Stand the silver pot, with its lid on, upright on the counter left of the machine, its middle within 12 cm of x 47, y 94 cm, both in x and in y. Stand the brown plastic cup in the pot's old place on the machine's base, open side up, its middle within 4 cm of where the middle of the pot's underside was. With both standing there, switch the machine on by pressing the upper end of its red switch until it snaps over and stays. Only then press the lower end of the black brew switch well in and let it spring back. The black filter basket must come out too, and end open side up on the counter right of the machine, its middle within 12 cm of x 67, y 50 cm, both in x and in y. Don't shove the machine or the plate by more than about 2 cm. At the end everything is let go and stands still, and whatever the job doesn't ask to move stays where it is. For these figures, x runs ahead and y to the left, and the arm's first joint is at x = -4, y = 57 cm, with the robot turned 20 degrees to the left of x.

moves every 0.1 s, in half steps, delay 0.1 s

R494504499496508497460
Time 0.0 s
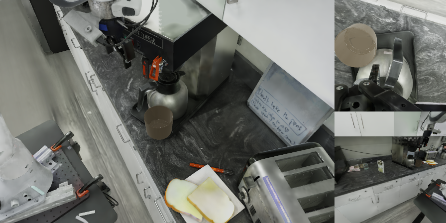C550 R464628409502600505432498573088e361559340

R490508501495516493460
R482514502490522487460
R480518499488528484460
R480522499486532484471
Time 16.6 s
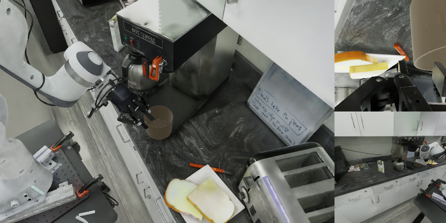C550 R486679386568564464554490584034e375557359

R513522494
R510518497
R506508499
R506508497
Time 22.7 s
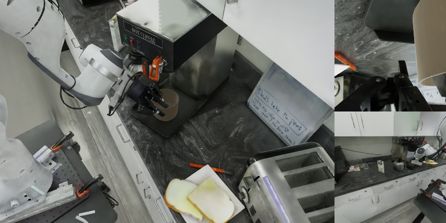C550 R500685406575563481533490594034e394560365

hold
hold
R500498500500500500465
R500498500500500500465
R500500500500500500469
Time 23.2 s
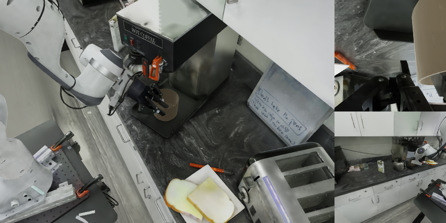C550 R500685406575563481532490594025e394560365

R498500500500500500480
R501490504500500500490
R503478510500500500492
R502476512500500500492
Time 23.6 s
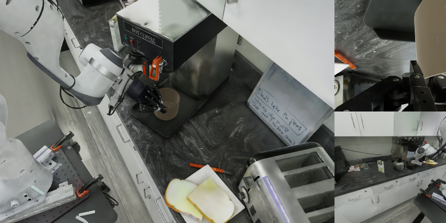C550 R500684407575563481532490594008e393559365

R501482510502500502492
R501492504
R502496502
hold
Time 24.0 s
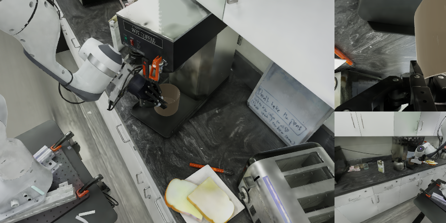C550 R500681409575564481533490594008e391559364

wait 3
R502504512500496500492
R503508523500492500492
R503510525500492498492
R501508520500494498492
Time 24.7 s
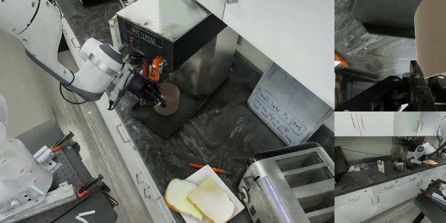C550 R500682411575564484529490595008e392559365

R501502510
R501504508
R503510506500498500492
R503514508
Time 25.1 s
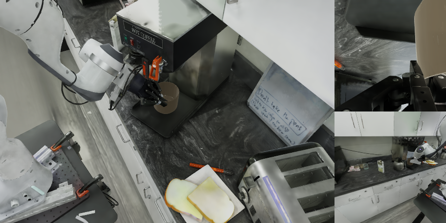C550 R500683413576564485527490596008e394560365

R505514509
R503508506
R501504506
hold
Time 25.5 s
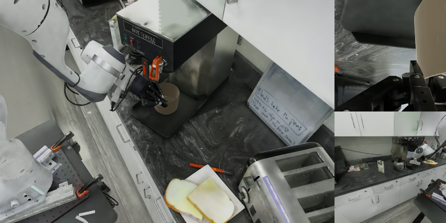C550 R501685414576564486527490596008e396560366

hold
hold
hold
R500500500500498500524
R500500500500498500524
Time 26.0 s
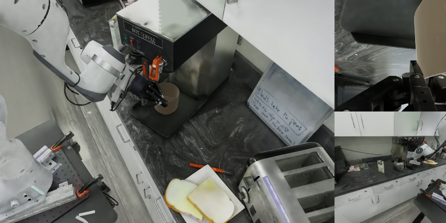C550 R501685415576564486526490596008e396560366

R500500500500500500522
R500500498500500500512
R486480502
R471462508
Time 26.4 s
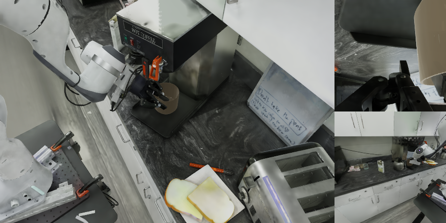C550 R501685415576563486526490596031e396560366

R452438510
R447434507
R441426488496498503500
R435420473493494505500
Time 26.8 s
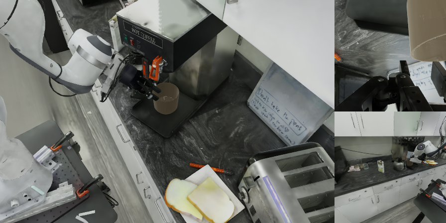C550 R492673417576563486525490596031e380558361

R429410471495488505500
R428408476497484504500
R431410487498476502500
R432412493498470500500
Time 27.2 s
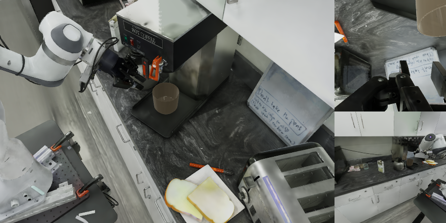C550 R479653412576564492516494599031e354560347

R434412497500466498500
R437410502500464498500
R450416499500462500500
R464420495497462504500
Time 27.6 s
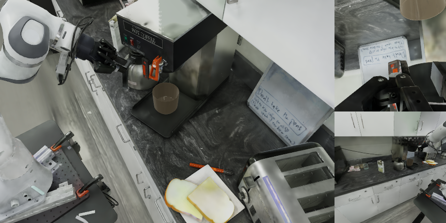C550 R467636413578562509494494600031e338571325

R487426490495462505500
R499428490493462507500
R516438488491464507500e564524428
R524444487491468509500e570516441
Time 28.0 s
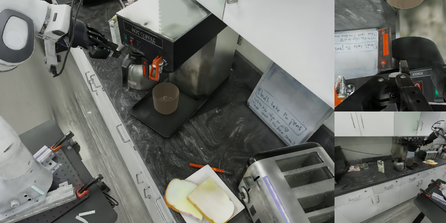C550 R464618411570565529464497593031e343582303

R524462489493476507500
R519474490493484507500
R509492495496492503500
hold
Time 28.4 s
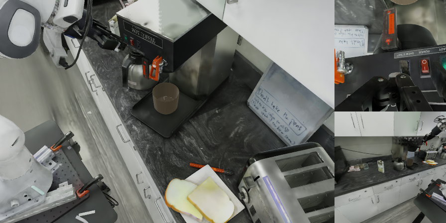C550 R468611409562569536450500587031e353584295

hold
hold
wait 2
R505508511500500500468
R512518518500498500468
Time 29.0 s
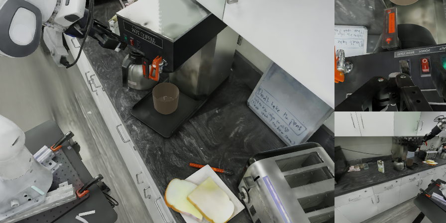C550 R469611409562570536449500586029e354584296

R512514516500500500472
R513510512502500498483
R509506511500500498493
R510514513
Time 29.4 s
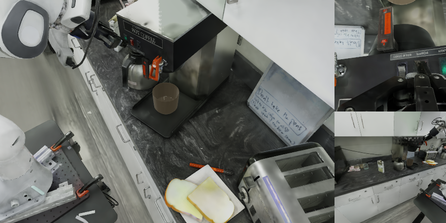C550 R470613412562570537449500586000e355581298

R509508511
R509502507
R509502507
R509502509
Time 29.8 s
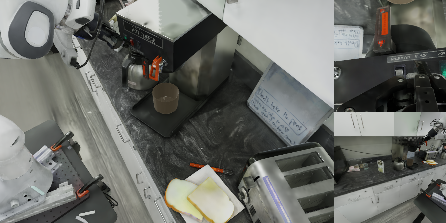C550 R472615414562570537449500586000e356579300

R507500509
R505498505
R505498507
R507498507
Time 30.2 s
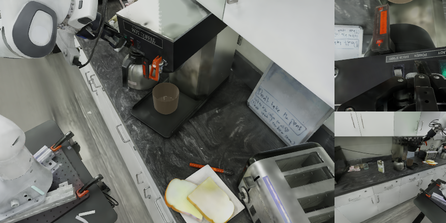C550 R473615415562570537449500586000e357577301

R507498507
R505500505
R505500505
R505500505
R505500505
R505500505
R505500505
R505500505
R501502490
R497502475
